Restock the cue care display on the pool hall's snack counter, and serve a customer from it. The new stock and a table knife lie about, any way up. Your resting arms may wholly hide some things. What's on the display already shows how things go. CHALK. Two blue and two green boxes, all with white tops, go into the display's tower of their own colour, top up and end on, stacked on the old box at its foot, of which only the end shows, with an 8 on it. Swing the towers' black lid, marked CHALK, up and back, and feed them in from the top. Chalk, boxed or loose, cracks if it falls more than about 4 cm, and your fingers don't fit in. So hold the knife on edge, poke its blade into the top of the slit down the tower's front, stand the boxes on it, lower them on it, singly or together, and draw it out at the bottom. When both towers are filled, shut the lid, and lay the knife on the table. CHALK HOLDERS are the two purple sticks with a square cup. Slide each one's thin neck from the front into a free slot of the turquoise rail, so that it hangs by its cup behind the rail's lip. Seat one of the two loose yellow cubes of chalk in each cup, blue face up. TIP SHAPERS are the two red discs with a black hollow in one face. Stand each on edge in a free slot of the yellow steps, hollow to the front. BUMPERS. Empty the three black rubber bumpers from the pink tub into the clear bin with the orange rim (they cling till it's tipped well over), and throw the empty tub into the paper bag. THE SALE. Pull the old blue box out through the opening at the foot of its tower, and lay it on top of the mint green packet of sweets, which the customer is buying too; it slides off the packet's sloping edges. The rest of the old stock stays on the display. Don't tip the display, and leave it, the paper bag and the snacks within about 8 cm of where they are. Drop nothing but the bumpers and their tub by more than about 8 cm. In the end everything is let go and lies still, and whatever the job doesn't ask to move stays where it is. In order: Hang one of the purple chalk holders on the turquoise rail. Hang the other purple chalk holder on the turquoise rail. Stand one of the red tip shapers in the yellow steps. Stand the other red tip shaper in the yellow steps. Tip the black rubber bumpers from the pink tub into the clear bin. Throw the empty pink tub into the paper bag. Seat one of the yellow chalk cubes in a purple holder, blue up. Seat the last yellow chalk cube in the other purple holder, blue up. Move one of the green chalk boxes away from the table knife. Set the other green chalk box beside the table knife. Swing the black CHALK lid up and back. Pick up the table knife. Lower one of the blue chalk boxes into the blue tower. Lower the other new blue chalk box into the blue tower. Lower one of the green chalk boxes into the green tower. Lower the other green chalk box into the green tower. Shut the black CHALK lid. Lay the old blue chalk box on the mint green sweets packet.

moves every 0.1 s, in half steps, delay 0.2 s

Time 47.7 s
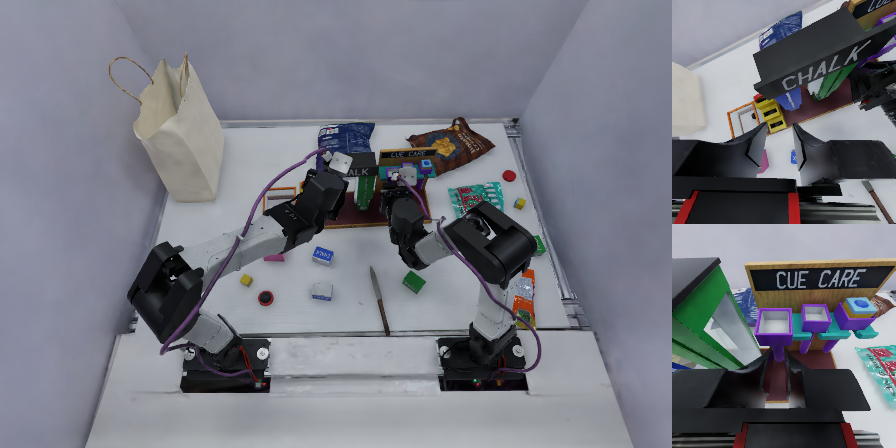C561 R540714404496508600600502503015 L495696383516549586594518472039

R497526527492496497490
R497530524490494495490
R499536525490496495490
R497538524490494495490
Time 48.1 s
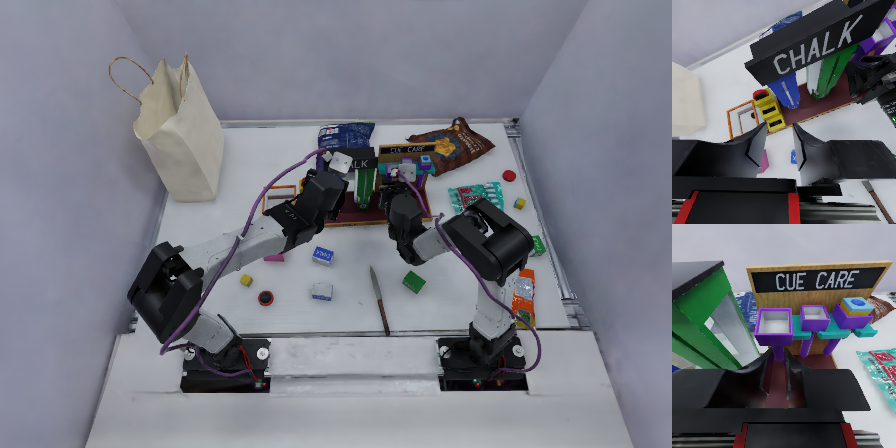C561 R540713407497506600600503502015 L495696383516549586594518472039

R499540520489494494490
R499540514486494494490
R499536511488494495490
R498534513488494495490
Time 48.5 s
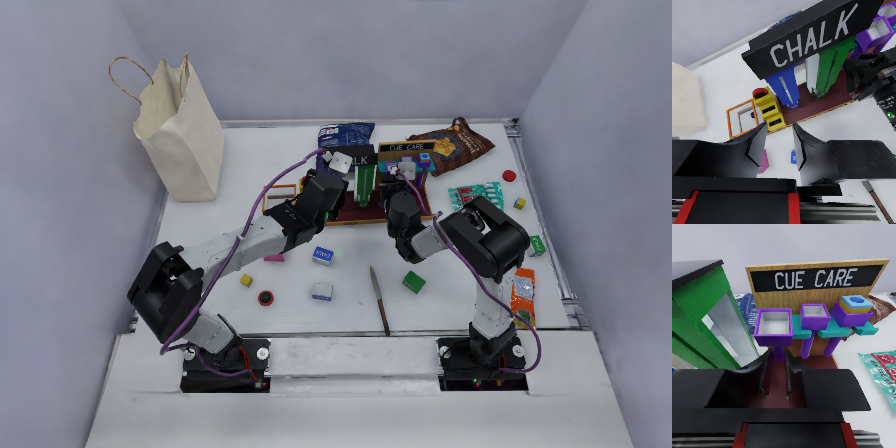C561 R540714408498506600600503502015 L495696383516549586594518472039

R499534511488494495490
R499534511488494495490
R499534511488494495490
R499534511488494495490
R499534511488494495490
R499534511488494495490
R498534513488494495490
R498534513488494495490
R499534511488494495490
R500526500490496495490
R499518487493498495490
R499518484493498495490
R501516480493498495490
R501516480493496495490
R500514479493496495490
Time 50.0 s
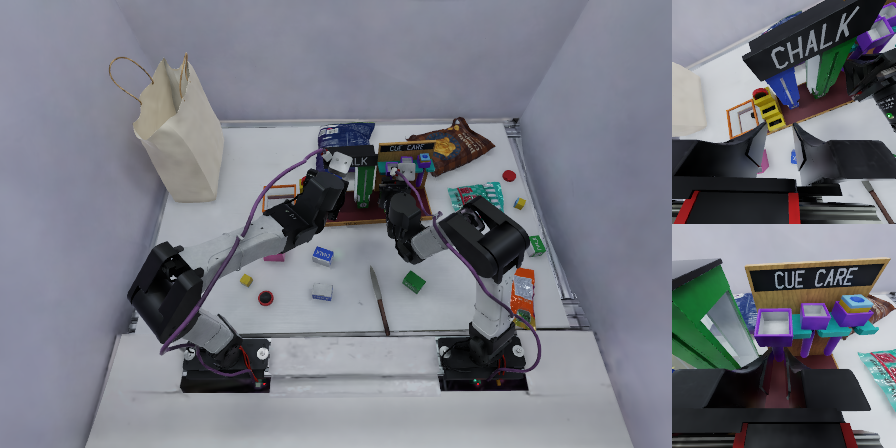C561 R540714407499506600600503501015 L495696383516549586594518472039

R500514482495494497490
R498512483495494497490
R497512481495494497490
R498512483495494497490
